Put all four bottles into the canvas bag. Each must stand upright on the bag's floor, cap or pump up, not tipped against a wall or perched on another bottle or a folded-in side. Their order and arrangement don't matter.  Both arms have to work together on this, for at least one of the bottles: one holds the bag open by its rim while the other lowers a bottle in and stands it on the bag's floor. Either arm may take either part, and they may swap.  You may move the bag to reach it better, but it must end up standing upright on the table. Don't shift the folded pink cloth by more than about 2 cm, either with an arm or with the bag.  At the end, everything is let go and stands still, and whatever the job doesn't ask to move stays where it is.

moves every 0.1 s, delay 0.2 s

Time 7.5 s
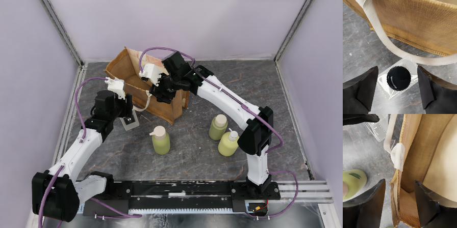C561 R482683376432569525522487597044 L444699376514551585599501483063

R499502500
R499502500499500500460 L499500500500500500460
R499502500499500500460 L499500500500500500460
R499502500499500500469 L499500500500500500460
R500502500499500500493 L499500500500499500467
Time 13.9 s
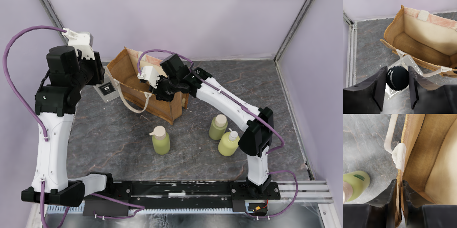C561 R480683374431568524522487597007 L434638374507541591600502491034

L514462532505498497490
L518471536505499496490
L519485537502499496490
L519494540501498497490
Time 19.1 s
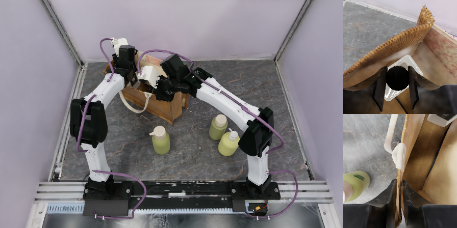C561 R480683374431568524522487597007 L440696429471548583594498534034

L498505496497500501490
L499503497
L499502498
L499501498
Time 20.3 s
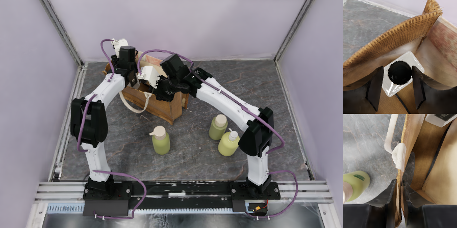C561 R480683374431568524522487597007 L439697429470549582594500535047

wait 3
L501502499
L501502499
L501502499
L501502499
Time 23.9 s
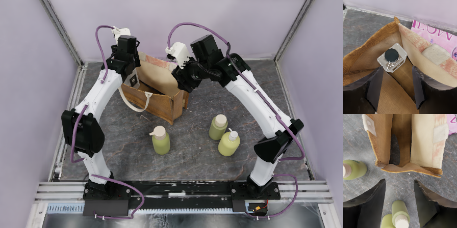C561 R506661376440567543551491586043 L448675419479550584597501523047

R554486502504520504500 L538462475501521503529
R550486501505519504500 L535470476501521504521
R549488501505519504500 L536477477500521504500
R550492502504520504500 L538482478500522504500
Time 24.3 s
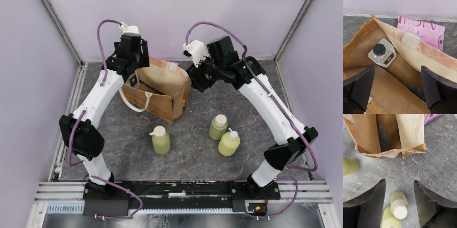C561 R520660377447567553565491575043 L458667413493550586600503507075

R548495501503519503500 L536484480500521503500
R549495501504520503500 L537484480501522503500
R549494500504520503500 L538482480502522502500
R546495500504518503500 L536482481503521502500
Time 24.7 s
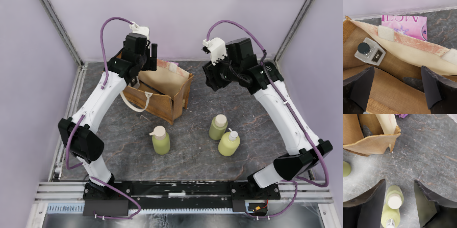C561 R534658378456564563578492562043 L468665408507552585599504489076

R549495500505519503500 L538482480503522502500
R549496499505519503500 L539483479503523502500
R545498498504518503500 L536483481503521501500
R546497498504519503500 L538485480503522501500
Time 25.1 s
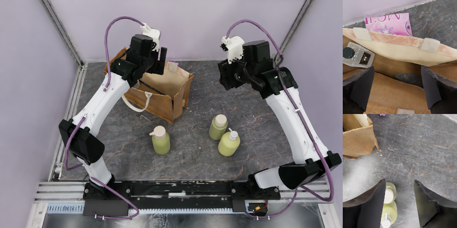C561 R550658378468561573589493545043 L480663403524552582595505469076

R547497498505519503500 L539487479503523501500
R544500498504518502500 L537489481503521501500
R547500497505519502500 L539492480503522501500
R547498497505519502500 L540494480503523501500
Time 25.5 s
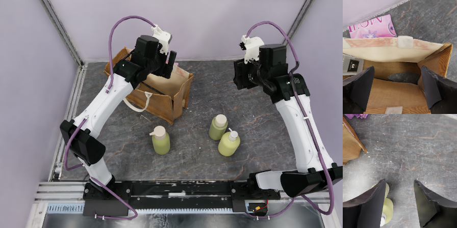C561 R564657378480558579596495528043 L490662397538552576588505452076

R544499497505518502500 L537496482503522501500
R545499497505519502500 L539498482502523501500
R545500496505519503500 L540501482502524501500
R543501496505517502500 L538503485502522502500
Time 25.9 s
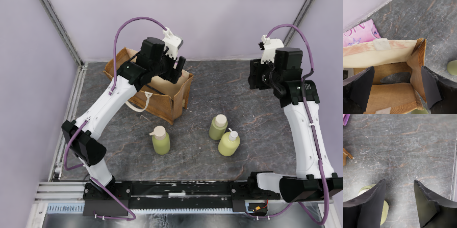C561 R575657377492556582599496512043 L499661393550552570579505439076

R545500496505518502500 L541511484501523502500
R545500495506519502500 L542517483500524503500
R541499496505517502500 L539517484500522503500
R529500496504512501500 L541519482500524502500
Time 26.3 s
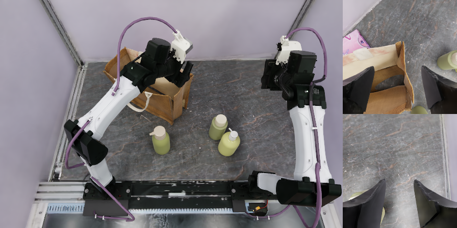C561 R588657377505554584600499495043 L508661388562551560567506426076

R515499498503507500500 L543520480500526502500
R506499499503503499500 L536516483501522501500
R504501498502502499500 L538519481501524501500
R504501497 L538522479501525501500
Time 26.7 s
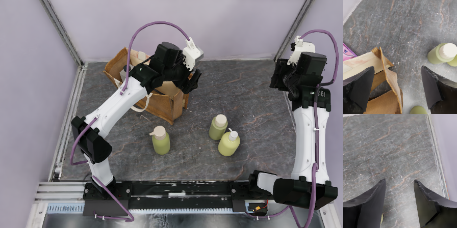C561 R596657376514552585599501484043 L518667382572554545550505414076

R504501497 L534519483501522501500
R504500497 L536524481500524501500
R504499498 L538526480500525500500
R503499500 L532521481500522500500
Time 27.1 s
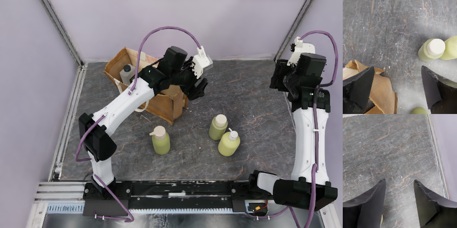C561 R596657376514551585599500483043 L525671377577555532536504407076

L534525478500524500500
L535526476500525499500
L531523478500523499500
L531528475499524499500
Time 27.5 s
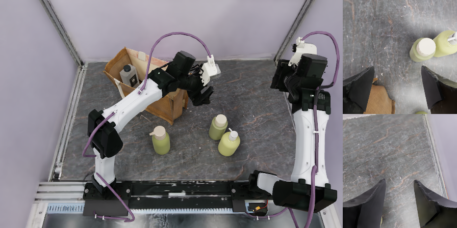C561 R597657376516550585598500482043 L533678373581556518520503402076

L530528475499524499500
L528527476499523499500
L522520480500518499500
L518519481499516499500
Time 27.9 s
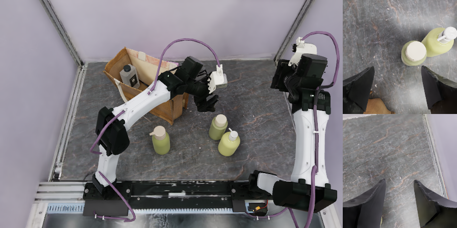C561 R597657376516550585598500482043 L540685368582557503502502400076

L515516482499515499500
L515517483499515499500
L515519484498514499500
L513519484498513500500
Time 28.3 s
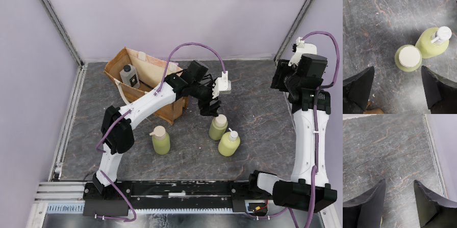C561 R597657376516550585598500482043 L545689364583556493490502400076

L511516485498512500500
L511513485498511499500
L511513485498511499500
L511514485498510499500
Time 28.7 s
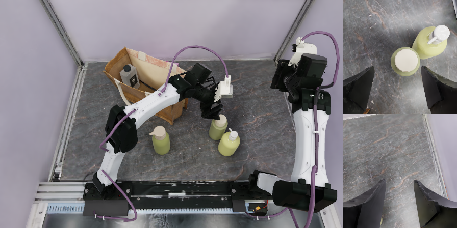C561 R597657376516550585598500482043 L547693363582556488484502401076

L510514487498509500500
L508512489498508500500
L507510490498507500500
L506508491498507500500
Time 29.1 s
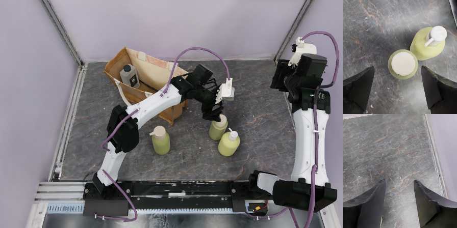C561 R597657376516550585598500482043 L548694361581556485480501402076

L505508491498506500500
L505508491498506500500
L504509491498505500500
L503507493498504500500
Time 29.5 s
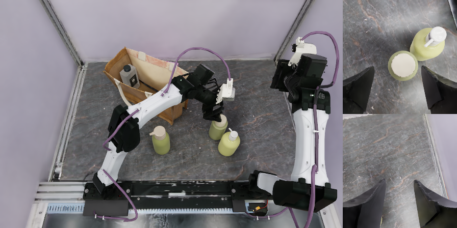C561 R597657376516550585598500482043 L549695361581555483478501402076

L501502497
hold
L500497501
L500497502
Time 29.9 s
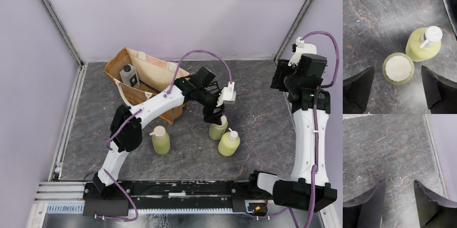C561 R597657376516550585598500482043 L549697358580555478474499403076

L499499502
L499499502
L499500502
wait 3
L503509500
L506517499
L507519499
L507525498
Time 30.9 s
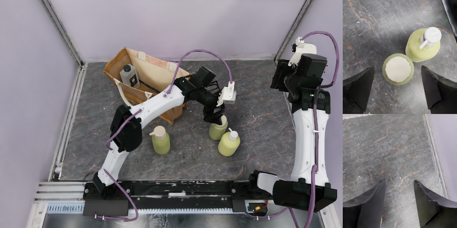C561 R597657376516550585598500482043 L550696359581555478474501403076

L507526497
L506527497
L505526496
L504524497
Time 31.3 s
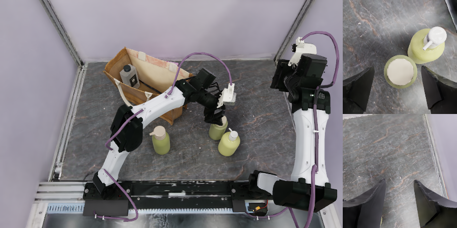C561 R597657376516550585598500482043 L551700359581554479474502404076

L504522497
L504522497
L503523497498499502500
L502522497498499503500
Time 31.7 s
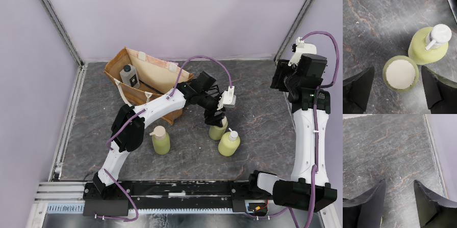C561 R597657376516550585598500482043 L552703359582554479473502404076

L501520497498499503500
L501516496498499503500
L501514496498499502500
L501514496498499502500
